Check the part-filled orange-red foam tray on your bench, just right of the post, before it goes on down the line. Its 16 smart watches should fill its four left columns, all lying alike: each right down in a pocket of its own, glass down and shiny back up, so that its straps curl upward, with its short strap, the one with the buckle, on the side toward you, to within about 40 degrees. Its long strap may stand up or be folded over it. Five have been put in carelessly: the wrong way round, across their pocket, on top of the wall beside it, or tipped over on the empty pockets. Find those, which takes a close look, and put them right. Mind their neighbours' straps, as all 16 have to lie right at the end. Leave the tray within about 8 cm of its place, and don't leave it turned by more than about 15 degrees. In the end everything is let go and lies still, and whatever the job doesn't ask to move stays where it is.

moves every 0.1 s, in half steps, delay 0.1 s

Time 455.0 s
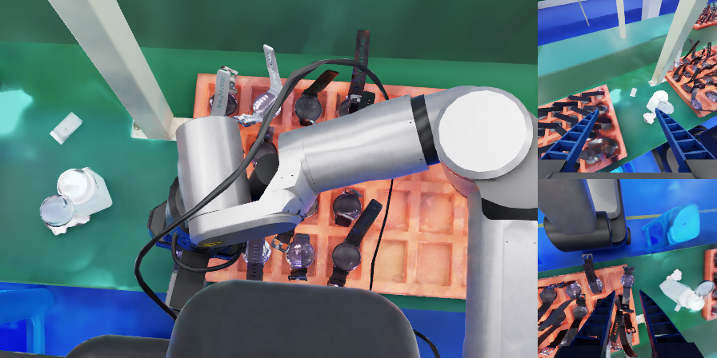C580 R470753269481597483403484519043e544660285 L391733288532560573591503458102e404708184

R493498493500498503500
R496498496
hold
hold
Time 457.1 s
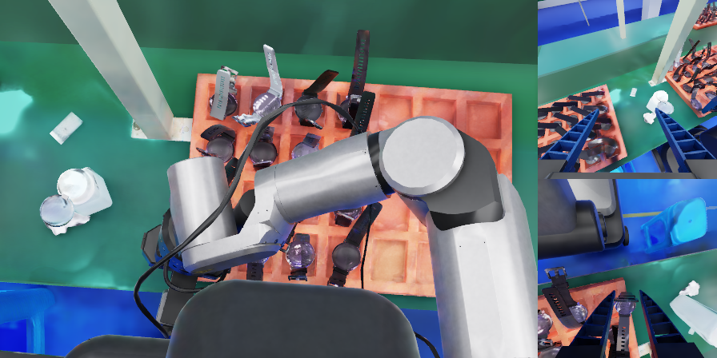C580 R463776265479596484404482521043e537677282 L391733288532560573591503458102e404708184

R500510497e503516494
R499506499500502500460e504514496
R497502497497502500460
R499500499500500500472
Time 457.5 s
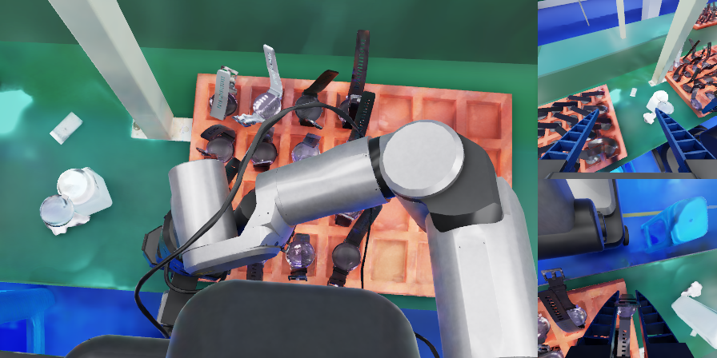C580 R463777264478596484404482521019e538679281 L391733288532560573591503458102e404708184

R500500500500500500482
R500500497500498500481
R501500499500500500482
hold
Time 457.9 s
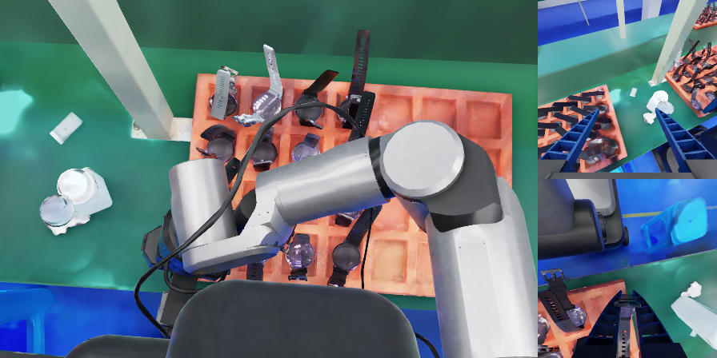C580 R463777264478596484404482521019e538679281 L391733288532560573591503458102e404708184

hold
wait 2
R498498496
R500494492
R500482476
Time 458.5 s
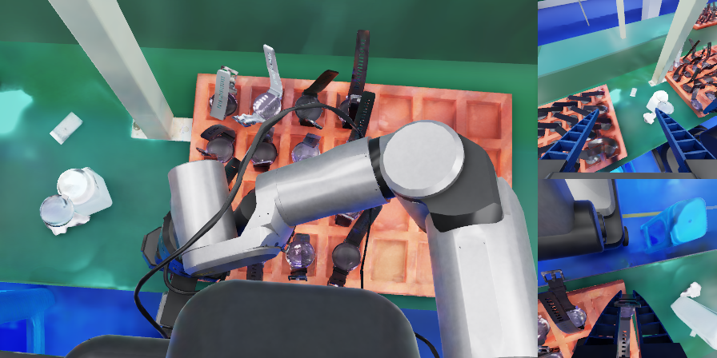C580 R463777263478596484404482521019e538679281 L391733288532560573591503458102e404708184

R500472465
R511472473500508500490
R526474486500518500490
R528484499500516500490
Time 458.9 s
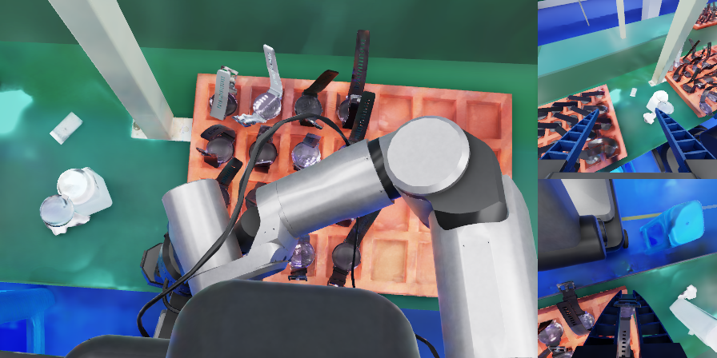C580 R466772258477596485406482529019e539677282 L391733288532560573591503458102e404708184

R519492503500510500490e524506500
R512498505500508500490e518510498
R509498502500506500490
R510498504500506500490
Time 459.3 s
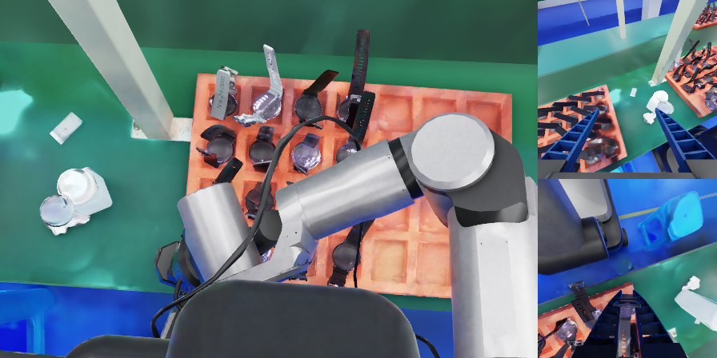C580 R468771258476596487408482534019e544677282 L391733288532560573591503458102e404708184

R510498504500506500490
R510498504500506500490
R506498503
R503500503
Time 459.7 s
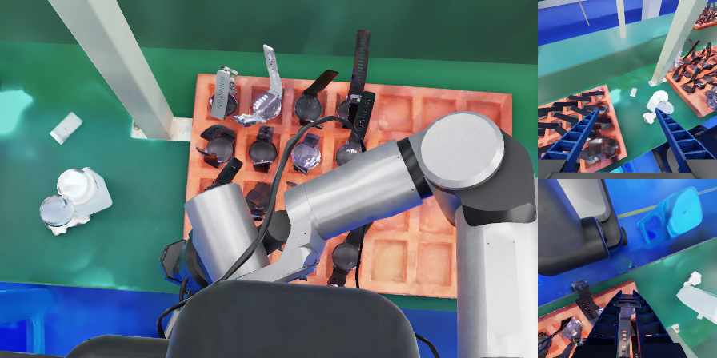C580 R470770259476596487409482537019e546677282 L391733288532560573591503458102e404708184

hold
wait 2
R503514514497502503490
R503526524494500503490
R505526524496502502490
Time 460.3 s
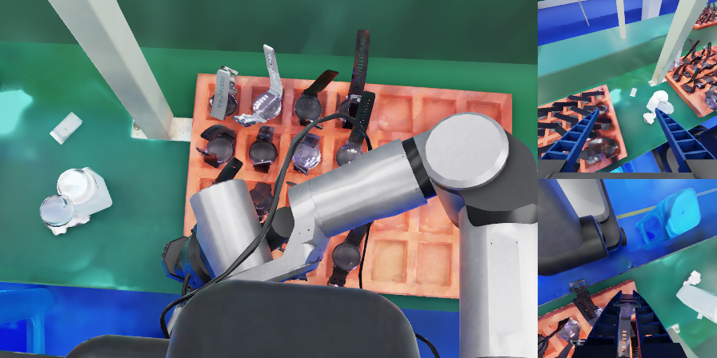C580 R470773261474596485409481537019e547678282 L391733288532560573591503458102e404708184

R502522515497502503490
R502522510
R502520507
R500516506497500500490
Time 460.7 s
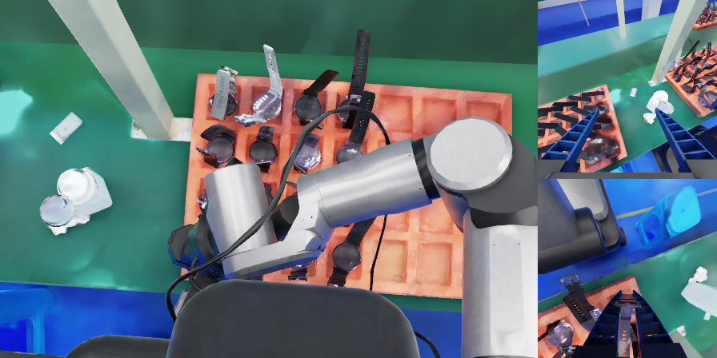C580 R470776264473595485409480538019e549680281 L391733288532560573591503458102e404708184

R499514501
R500512503
R499506499
R499506499
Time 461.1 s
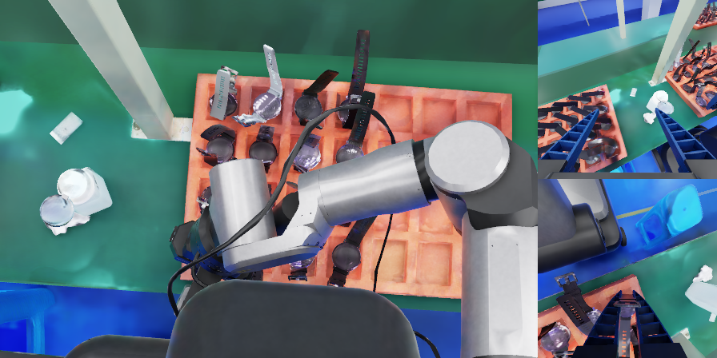C580 R471779265473595484409481538019e549682281 L391733288532560573591503458102e404708184

R497508497
R500510497
R499508499e503514494
R499504499e504512496
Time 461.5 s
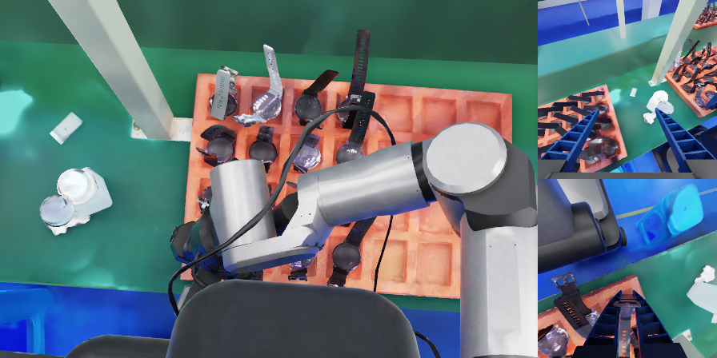C580 R471780265473595484409481538019e549683281 L391733288532560573591503458102e404708184

hold
hold
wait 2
R499500499499500501514
R499500499499500501513
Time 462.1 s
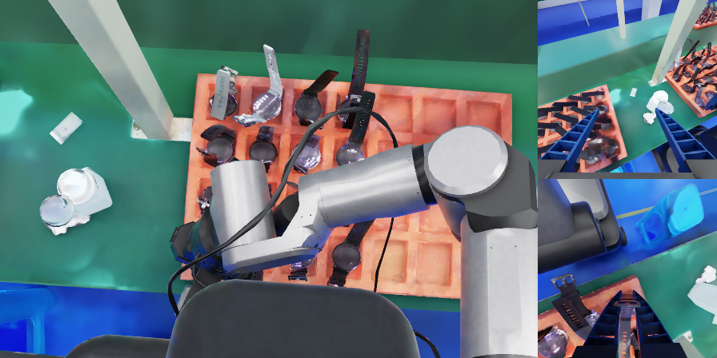C580 R471781265473595484409481538020e549684280 L391733288532560573591503458102e404708184

R500500500500500500511
hold
hold
hold
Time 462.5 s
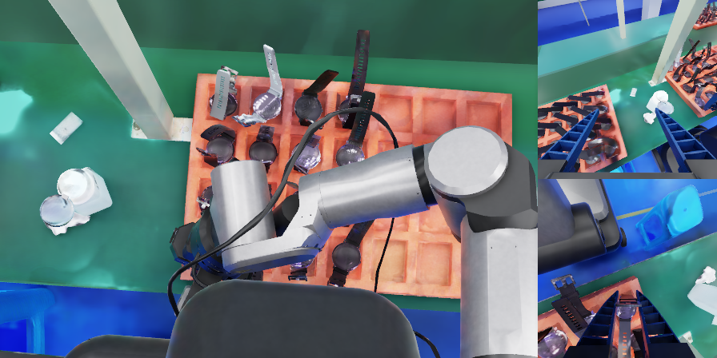C580 R470781264473595483409481538031e550683280 L391733288532560573591503458102e404708184

hold
R506480503
R512460508
R519430515
R525410520
R520404534503500500513
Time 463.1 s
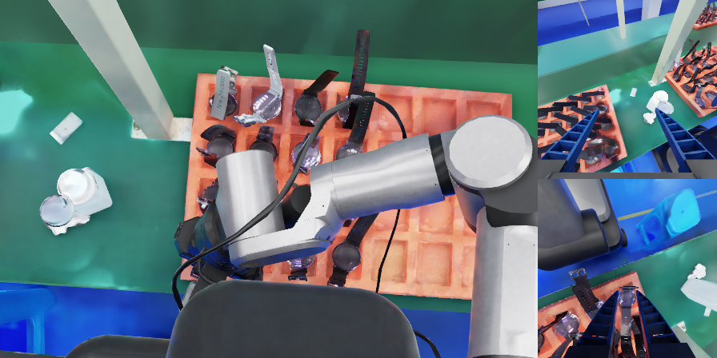C580 R474770266473595483409481538031e553678282 L391733288532560573591503458102e404708184

R516406545504500501513e533452506
R512422565506502500507e524462503
R508438578507504498500
R507466582508506497500
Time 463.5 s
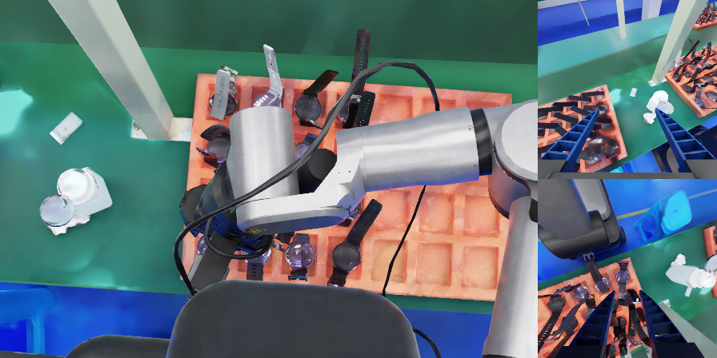C580 R477752278474595486409481538043e559668284 L391733288532560573591503458102e404708184

R507488579507506498500
R509498570506506497500
R507500569506506497500
R506502571506506497500e492510500
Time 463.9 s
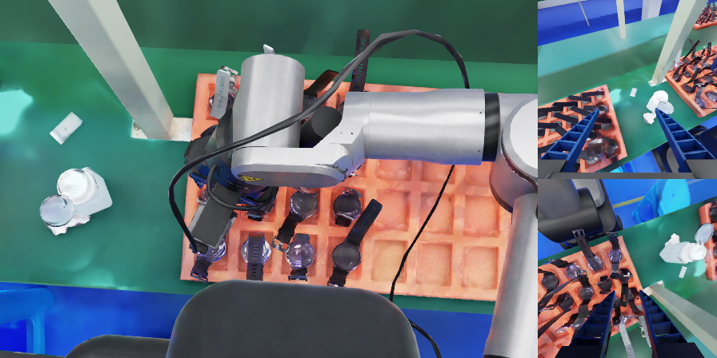C580 R479751292475596491410481540043e558665284 L391733288532560573591503458102e404708184

R506504571504506498500e489512501
R505506569504506498500
R506506571506508497500
R505504569504506498500
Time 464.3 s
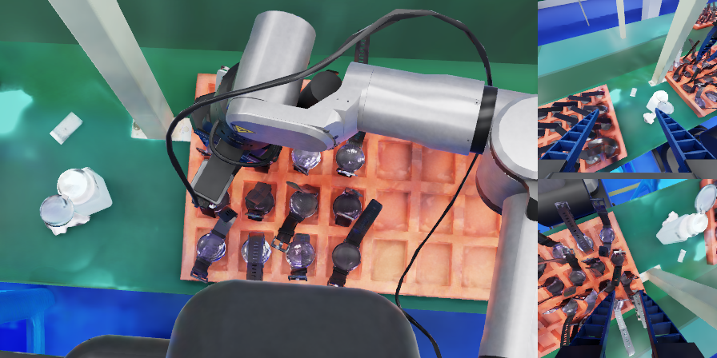C580 R480752307477597496412481543043e555666284 L391733288532560573591503458102e404708184

R506502565504506498500
R505502556504506498500
R502502545504504498500
R502502537
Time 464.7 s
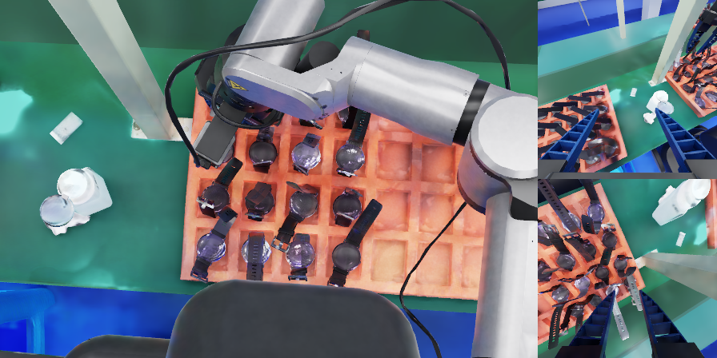C580 R482752320478598500413480545043e551667285 L391733288532560573591503458102e404708184

R501500528
R501500523501502499500
R499500518
R501500514501502499500
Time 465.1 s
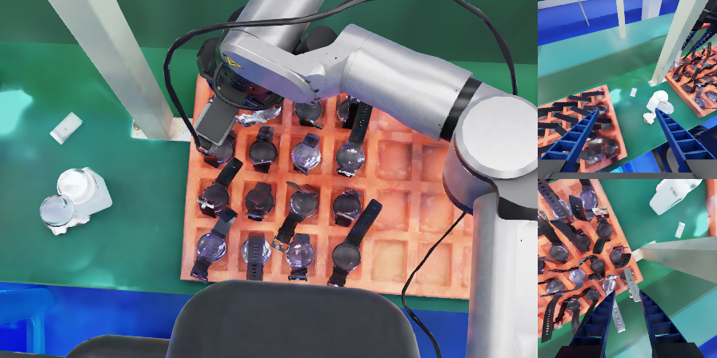C580 R482752325479598501413480546043e548667285 L391733288532560573591503458102e404708184

R501500511
R499502510
R500502508
R499500507
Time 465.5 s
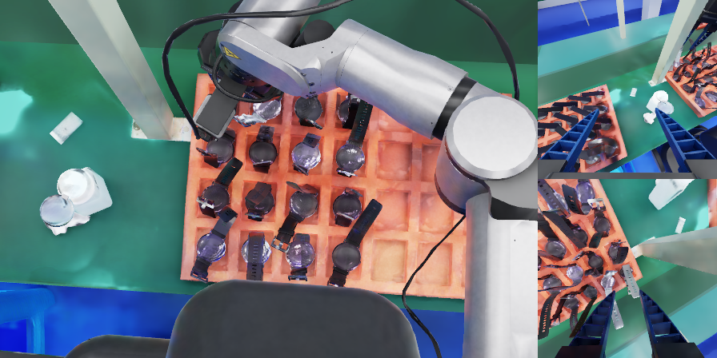C580 R483753328479598502414481547043e546668285 L391733288532560573591503458102e404708184

R499500507501502501500
R497500506
hold
hold
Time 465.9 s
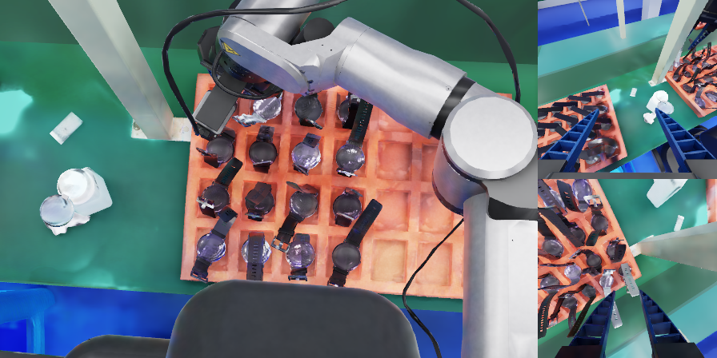C580 R482753329479598503414480547043e545668285 L391733288532560573591503458102e404708184

hold
hold
R494518500500498497500
R489538501501498496500
R486560498
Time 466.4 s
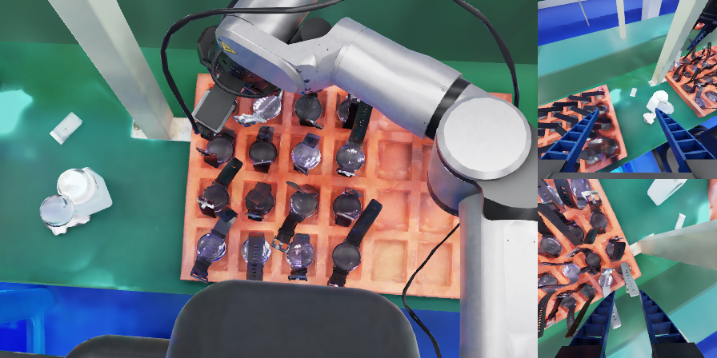C580 R481756330480598503414481546043e543670284 L391733288532560573591503458102e404708184

R487568499500500497500
R491550498
R493540496
R494540500
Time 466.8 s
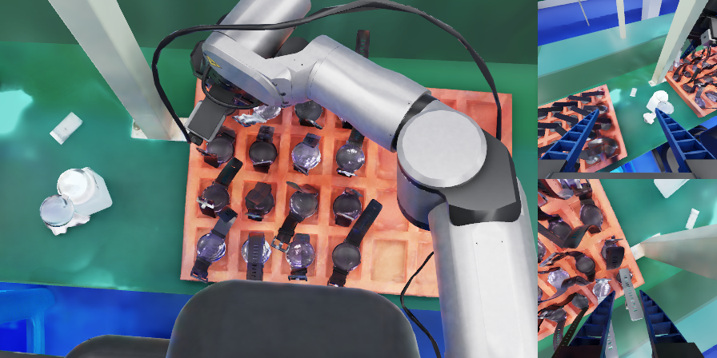C580 R479766330481598504413481546043e536675282 L391733288532560573591503458102e404708184

R494540497
R496526499
R499520499
R497520500
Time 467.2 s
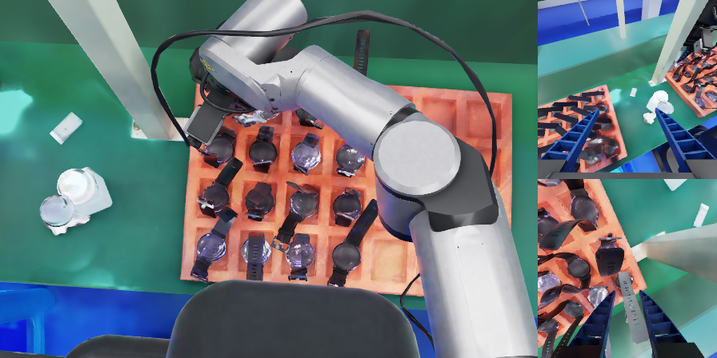C580 R478772330481598504413482546043e532678280 L391733288532560573591503458102e404708184

R497518497
R501510496
R505506494
R510504495
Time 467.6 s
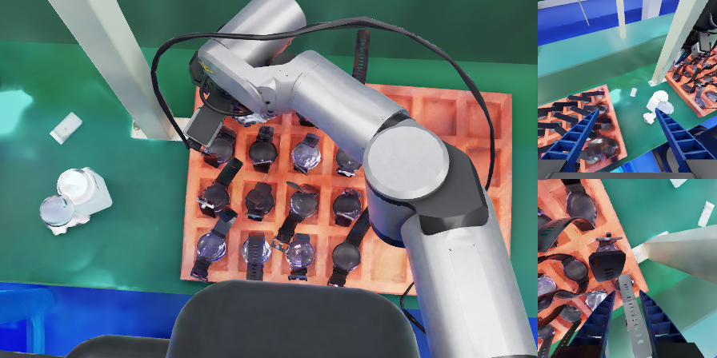C580 R478774330481598503413482546043e531680279 L391733288532560573591503458102e404708184

R508504497
R508502497501500499487
R510502495500500500487
R511502497500498500492
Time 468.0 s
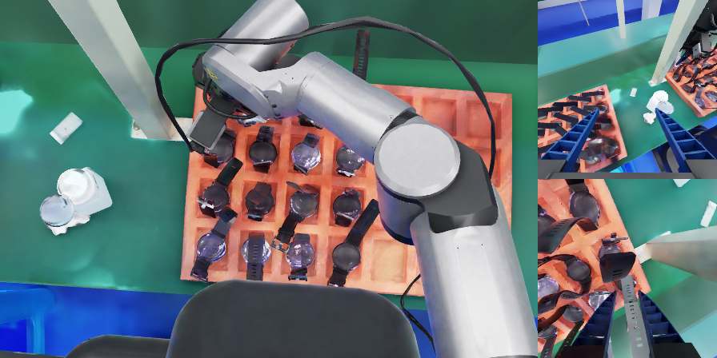C580 R479775329481598504413482546035e533680280 L391733288532560573591503458102e404708184

R507502498500500500468
R503502497500500500469
R501502499499500499479
R501502499499500499479
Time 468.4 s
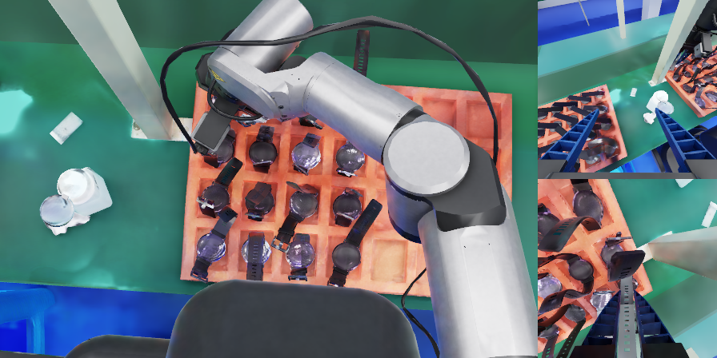C580 R480775329481598504413481546022e535680281 L391733288532560573591503458102e404708184

R503500500500500500479
hold
hold
hold
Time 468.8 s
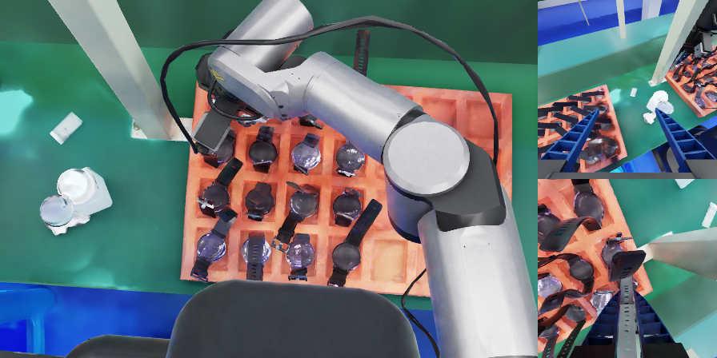C580 R480775329481598504413481546022e535680281 L391733288532560573591503458102e404708184

hold
R500496500
R500492500
R500478500
R501466501
R501458501
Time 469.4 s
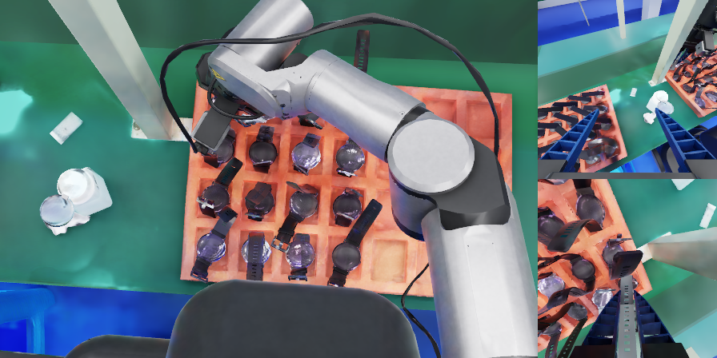C580 R481772329481598503413482546022e537678281 L391733288532560573591503458102e404708184

R500454500
R510436501500508503490
R521422503500516506490
R537422507500520508490
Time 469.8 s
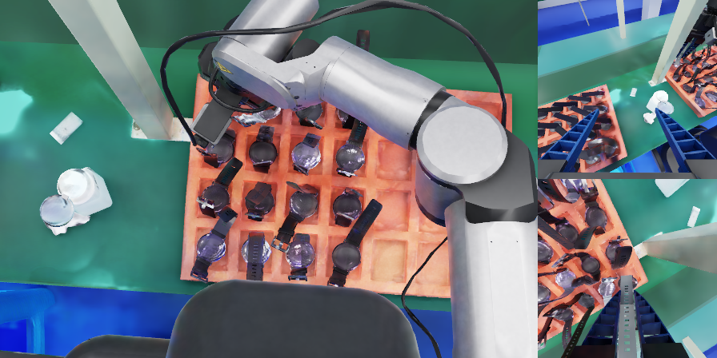C580 R483762329481598504416481551022e544672283 L391733288532560573591503458102e404708184

R546428506500524508490
R541444505500520508490
R527458503500514506490
R511478499489550506490
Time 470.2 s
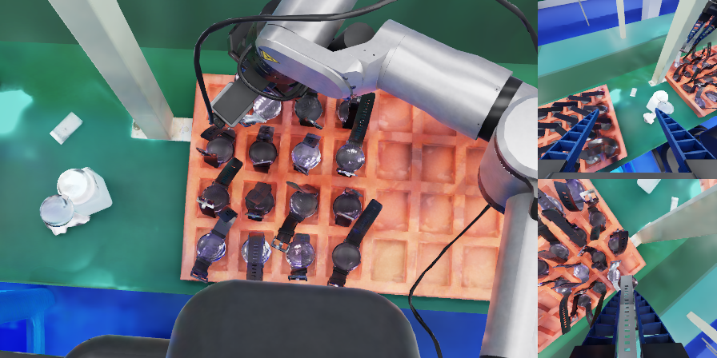C580 R492749330476597508427477564022e557665284 L391733288532560573591503458102e404708184

R501492499479586508490
R496496499478592510490
R496496499478592510490
R496496499476592508490e493514499
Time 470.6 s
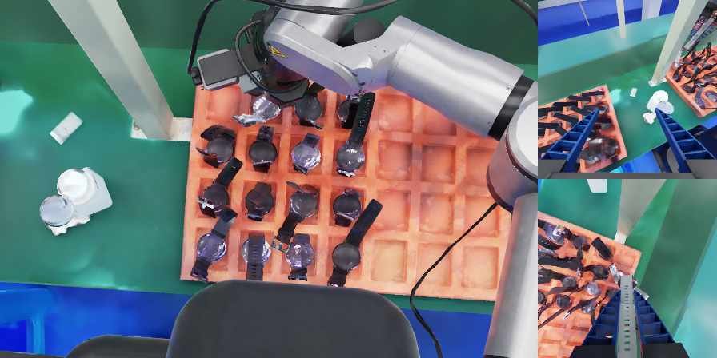C580 R493748330476597509488488599022e558665284 L391733288532560573591503458102e404708184

R496496499476592508490e493514499
R493500496475594510490
R496500496475594510490
R496498499476592508490
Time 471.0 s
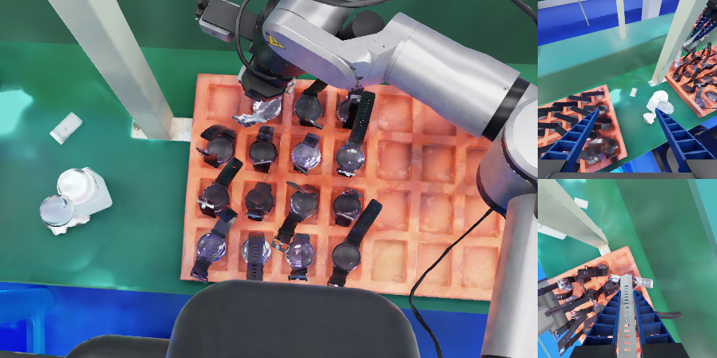C580 R493747330476597508550505586022e557666284 L391733288532560573591503458102e404708184

R496498499476592508490
R496498499476594508490
R496498496476592511490
R497498497486550506490
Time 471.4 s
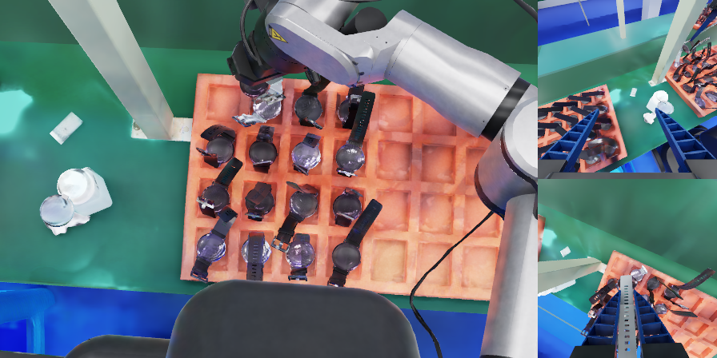C580 R492748330476597508596522520022e557667284 L391733288532560573591503458102e404708184

R499498499499510501490
hold
R496498499
hold
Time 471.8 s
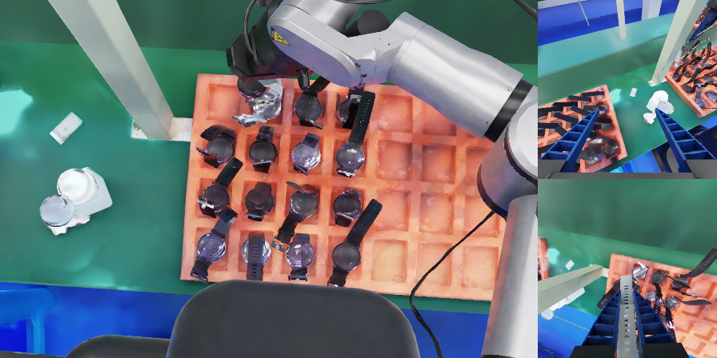C580 R492747330476597508596523515022e556667284 L391733288532560573591503458102e404708184

hold
R476514505501506496490
R454528509502514491490
R438538503502516489490
R442542507502518489490
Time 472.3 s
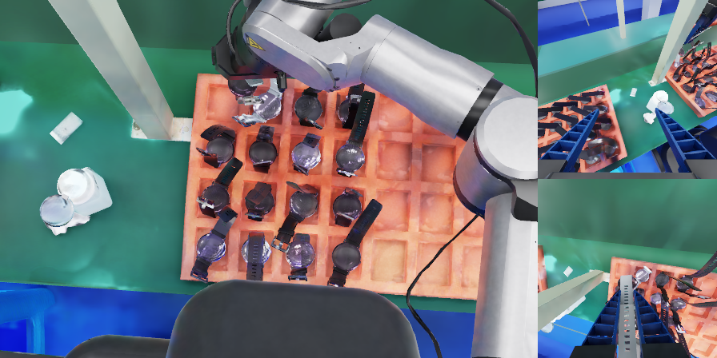C580 R485753332482598512598517506022e548669284 L391733288532560573591503458102e404708184

R448540507502516491490
R468550503503514494490
R486558501501514496490
R496556496499512499490
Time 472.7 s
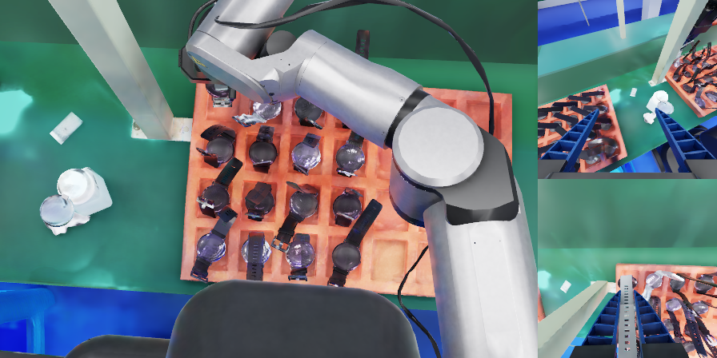C580 R478761333488598515599513497022e535672282 L391733288532560573591503458102e404708184

R496538496499508499490
R498530496500506500490
R498528496500506500490
R503528494
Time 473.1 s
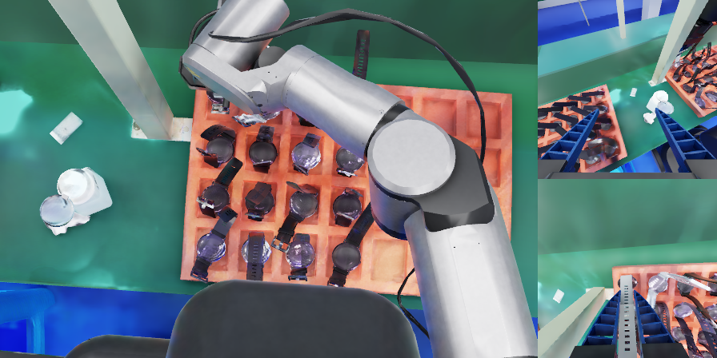C580 R478769333489598515599512490022e530677280 L391733288532560573591503458102e404708184

R498522496500502500490
R500518497
R498514496500502500490
R498510496
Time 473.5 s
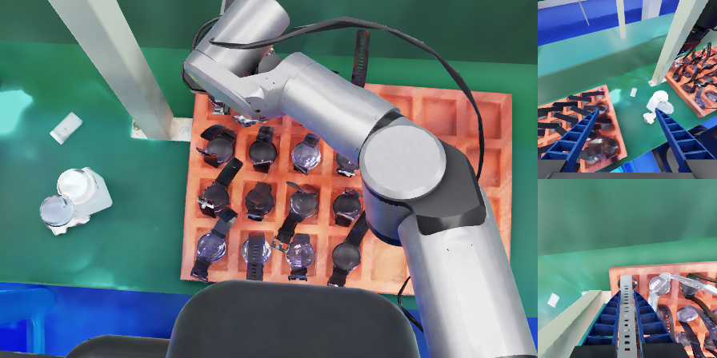C580 R478773333489598516598513488022e529679279 L391733288532560573591503458102e404708184

R498510496
R500512497499502499490
R501514496
R500514494
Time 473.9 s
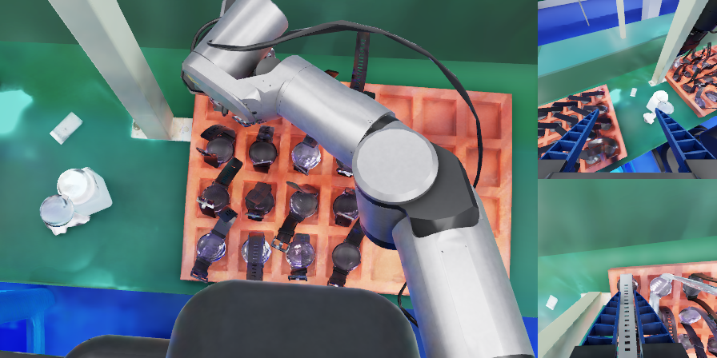C580 R478774333490598516598512487022e528680279 L391733288532560573591503458102e404708184

R500510494
R501506496
R501506496
R501506496
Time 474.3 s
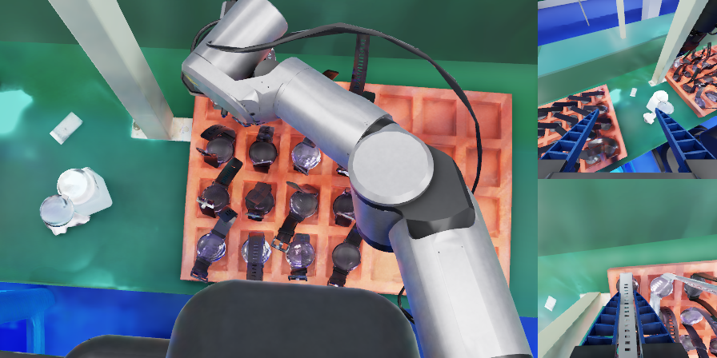C580 R478775333490598516598512487022e527680278 L391733288532560573591503458102e404708184

R501504496
R501504496
R501504496
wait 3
R501496499
R503490497
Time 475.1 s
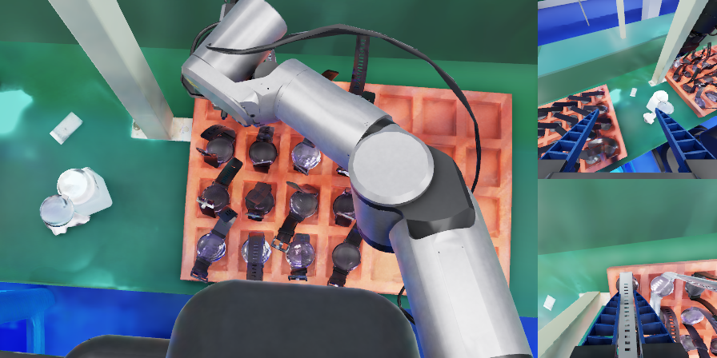C580 R478775332490598515598512487022e528680279 L391733288532560573591503458102e404708184

R503490494
R501492493
R501494493
R501494496
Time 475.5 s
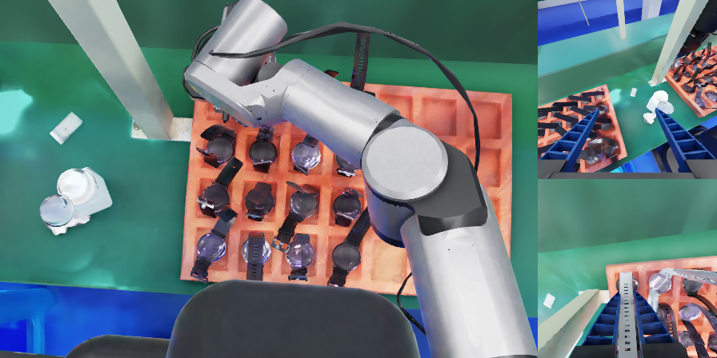C580 R478774330490598515598512487022e530680279 L391733288532560573591503458102e404708184

R500496500
hold
hold
R497496500
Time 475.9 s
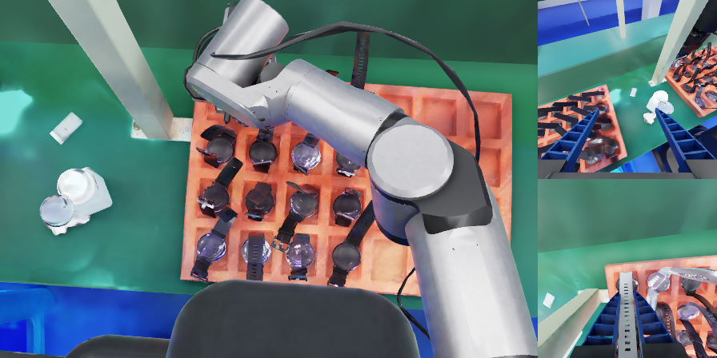C580 R479774330490598515598512487022e532680280 L391733288532560573591503458102e404708184

R497496500
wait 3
R496500496
R493502493501498501490
R496510496
R501516499
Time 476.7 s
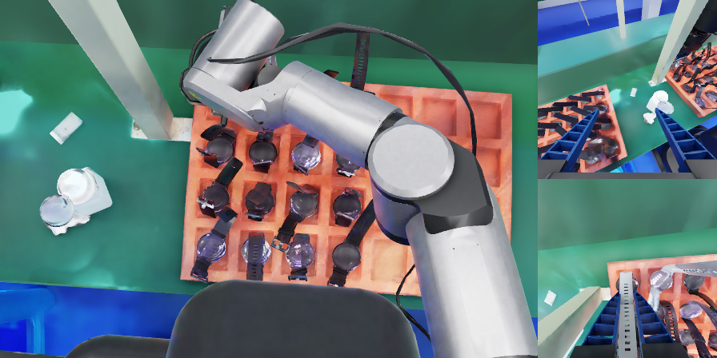C580 R477774329489598516598513488022e532680280 L391733288532560573591503458102e404708184

R503516500
R499512499
R500512500
R501512499
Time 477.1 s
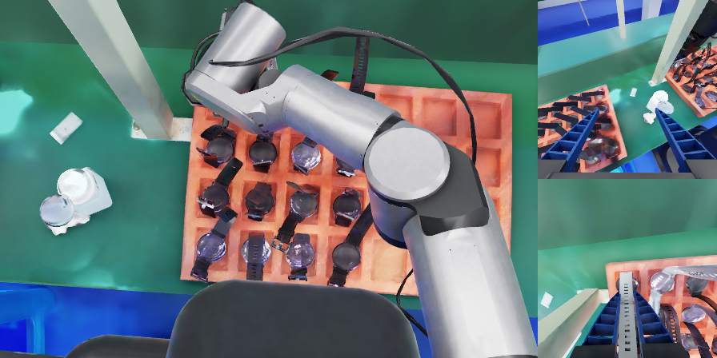C580 R478777329489598516598513488022e531681279 L391733288532560573591503458102e404708184

R501512499
R500512500
R499508499
R499504499
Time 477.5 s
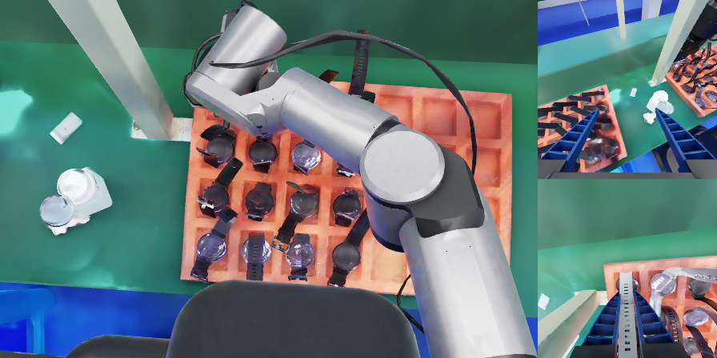C580 R478778329489598516598513488022e530682279 L391733288532560573591503458102e404708184

hold
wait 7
R500502500500500500515
R500500500500500500515
R503500500499500499512
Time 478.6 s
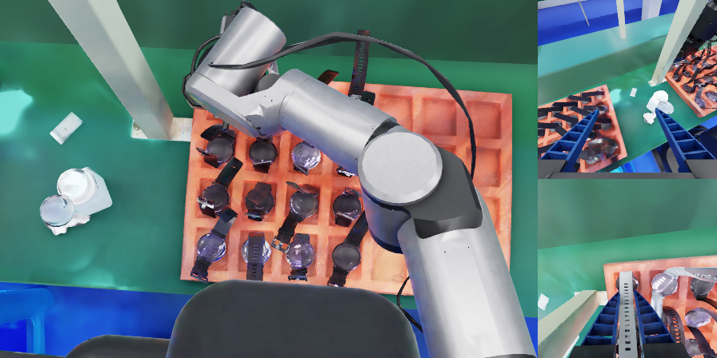C580 R478779329489598516598513488033e530682278 L391733288532560573591503458102e404708184

hold
hold
hold
hold
